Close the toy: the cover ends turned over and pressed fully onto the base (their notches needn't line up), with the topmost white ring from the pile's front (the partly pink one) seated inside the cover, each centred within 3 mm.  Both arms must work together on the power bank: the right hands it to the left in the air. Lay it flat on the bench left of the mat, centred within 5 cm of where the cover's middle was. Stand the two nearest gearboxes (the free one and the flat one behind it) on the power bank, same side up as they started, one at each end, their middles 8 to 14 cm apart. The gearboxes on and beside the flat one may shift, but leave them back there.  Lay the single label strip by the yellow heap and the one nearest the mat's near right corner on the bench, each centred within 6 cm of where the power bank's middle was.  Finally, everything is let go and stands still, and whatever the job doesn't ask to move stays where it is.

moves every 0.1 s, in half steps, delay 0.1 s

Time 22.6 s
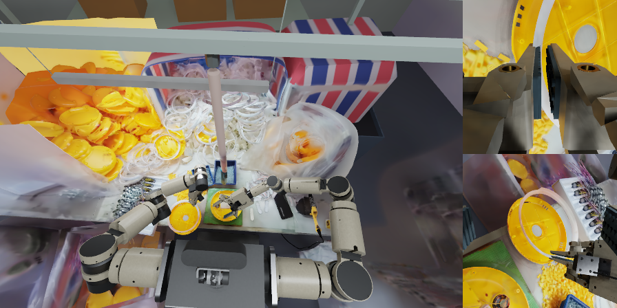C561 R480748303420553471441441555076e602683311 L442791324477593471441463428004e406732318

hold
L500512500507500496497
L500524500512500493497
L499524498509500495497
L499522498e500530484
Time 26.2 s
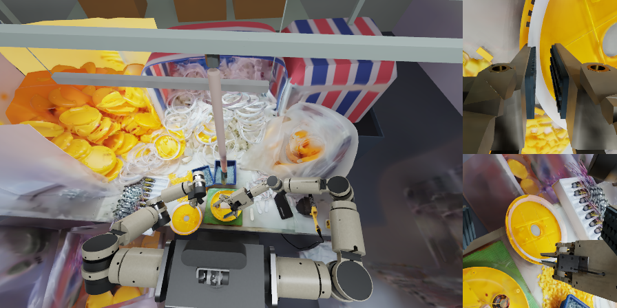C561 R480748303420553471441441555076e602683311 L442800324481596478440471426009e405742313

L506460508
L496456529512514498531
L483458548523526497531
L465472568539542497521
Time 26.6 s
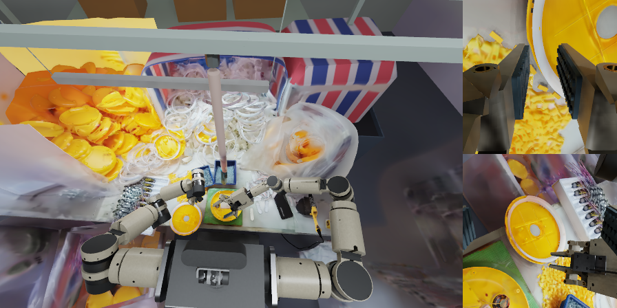C561 R480748303420553471441441555076e602683311 L442792328480597485434475429027e403739315

L452482583549554496500
L446484586550558495500
L443484585550558495500e422580458
L467476579551530502500e482588440
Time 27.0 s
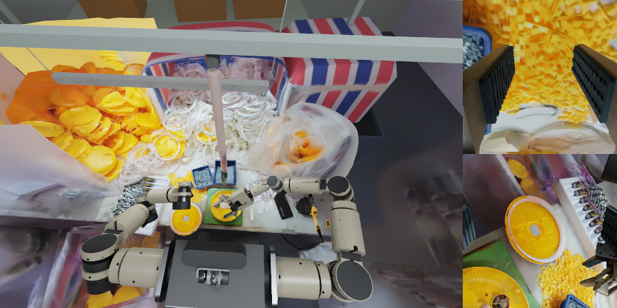C561 R480748303420553471441441555076e602683311 L432787347486595529409500458039e391743315

L493466573551504505500
L501468546540490511500
L498474517531476516500
L468488477522482526500
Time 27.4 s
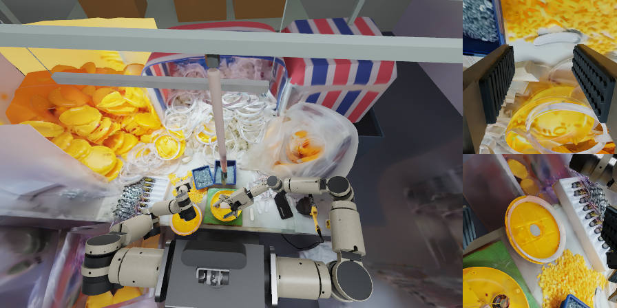C561 R480748303420553471441441555076e602683311 L428780361479577561408507460039e395759301

L434502445513490538500
L419510427512492547500e529572362
L409512417513492554500
L423510400513500560500
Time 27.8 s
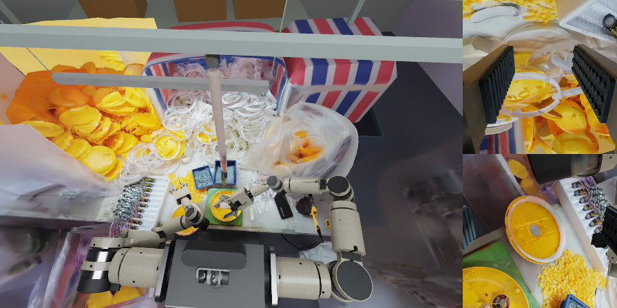C561 R480748303420553471441441555076e602683311 L413778350452555568414483452039e404772277

L440502392515510565500e460546318
L466500383513520567500e436524315
L489494380512530565500
L509496379509536565500
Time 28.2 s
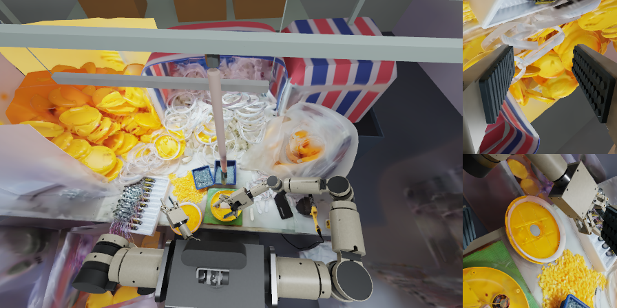C561 R480748303420553471441441555076e602683311 L403777327441516579426448456039e394779241

L524496384504538564500e409476389
L543508385495538561500e429468401
L552520390490536557500
L565528400483534552500
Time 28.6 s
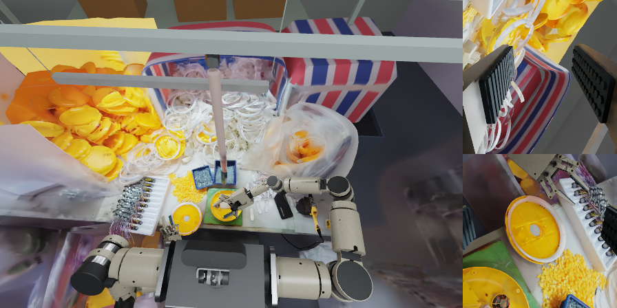C561 R480748303420553471441441555076e602683311 L411777302466492594450417475039e377775219

L573536409478530546500
L562554421480526545500e495464437
L552570431482526544500e498468447
L526576453487518534500
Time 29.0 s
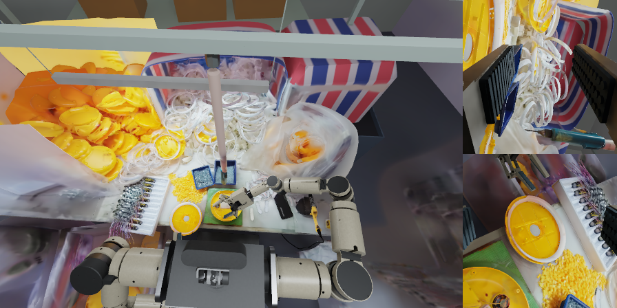C561 R480748303420553471441441555076e602683311 L426787283492498600481402497039e374769207

L505578475492512525500
L501556489496508517500
L499532493498504510500e507488484
L497512497e506486479
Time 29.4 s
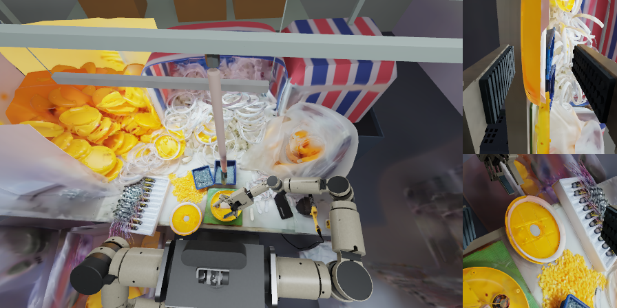C561 R480748303420553471441441555076e602683311 L429802277501504600499400504039e374768206

L494500499
hold
hold
hold
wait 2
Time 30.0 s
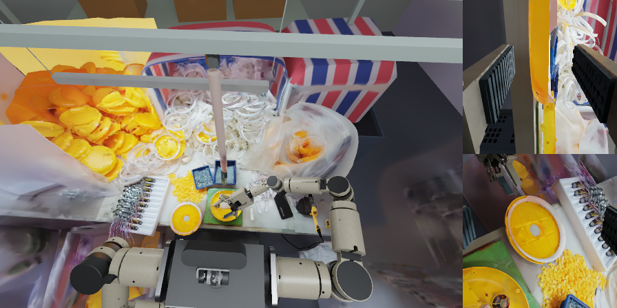C561 R480748303420553471441441555076e602682311 L429803277501504600501400504039e375767204

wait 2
R509500508503504487500 L504500517
R520502515505508475500 L508502532
R537502524509512457500 L506500539
R551502533511518441500 L501500543
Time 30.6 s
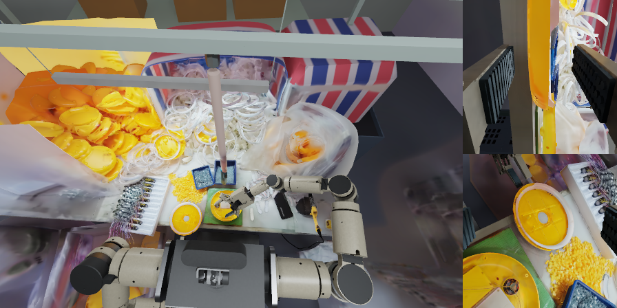C561 R483748305428564475435449557076e597671307 L430803282501504600500400504039e375768205

R548500536514518445500 L501500536e500498497
R540500529512514451500 L500500528e504494492
R526502520508508465500 L497500513
R517500514505506478500
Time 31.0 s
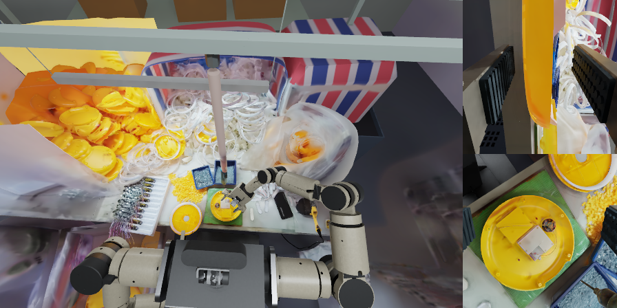C561 R493749311456589488427472562076e579649292 L430803288501504600500400504039e375768205

R508500506502504490500 L500500500500500500460
L500500500500500500460
L500500500500500500472
L500500500500500500483
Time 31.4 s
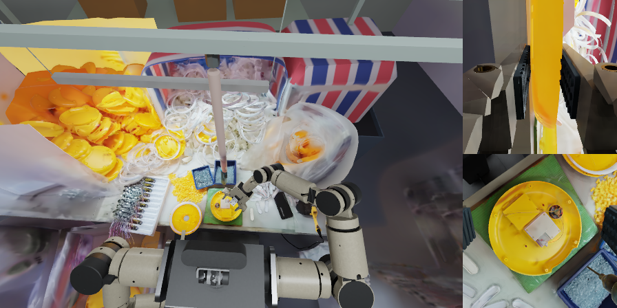C561 R495749312462592490426476563076e574647288 L430803289501504600500400504017e375768205

L500500500500500500483
L500500500500500500483
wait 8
L504484499505500496490
L509466498509502495490
L507456499508504475490
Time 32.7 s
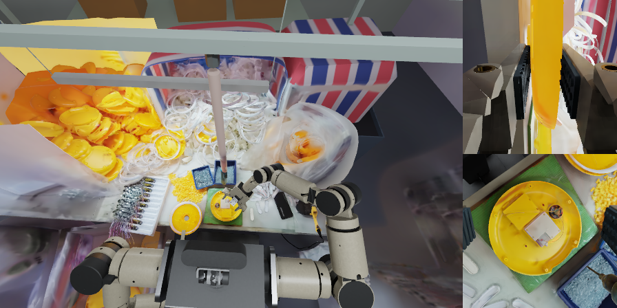C561 R495749312462592490426476563076e574647288 L431800288502501600499400502017e374768206

L503452500509506457490
L506452501508510447490
L507450502509510438490
L510456502503512438490e484496500
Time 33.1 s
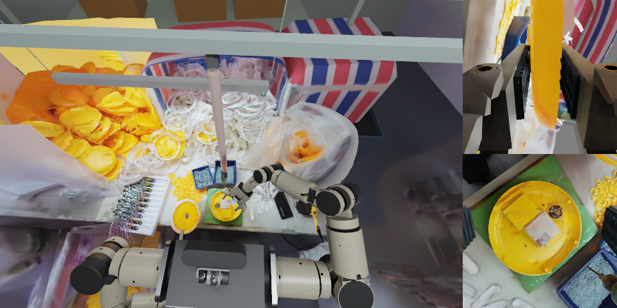C561 R495749312462592490426476563076e574647288 L432790289506494600463407496017e370769207

L514464504500514440490e485492491
L517468504497512440490
L519474505495514440490
L521474506495516437490
